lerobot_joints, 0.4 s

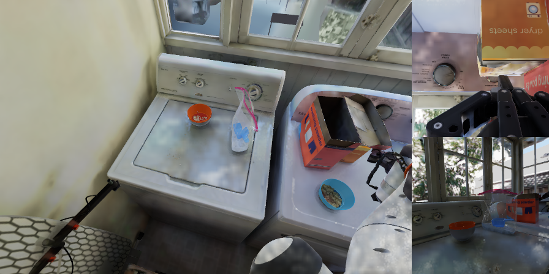R joints -59 33 20 -85 61 143 -94, 675 -503 168, 85 7 -52, -8 100 0, 0. Camera 161 -36 769, 55 19 -81, 29 -96 -3
{"j1.pos": -58.9, "j2.pos": 33.0, "j3.pos": 19.5, "j4.pos": -84.7, "j5.pos": 60.9, "j6.pos": 142.9, "j7.pos": -94.0, "grip.pos": 0}

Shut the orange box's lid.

{"j1.pos": -57.7, "j2.pos": 32.6, "j3.pos": 17.3, "j4.pos": -78.4, "j5.pos": 54.5, "j6.pos": 138.6, "j7.pos": -84.6, "grip.pos": 0}
